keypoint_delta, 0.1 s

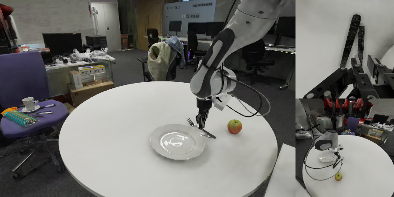R 262 502 705, 2 100 -2, -60 -1 -80, 18. Camera 549, -1 43 90, 100 2 0

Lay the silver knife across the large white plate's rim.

R494517507497500502497500502
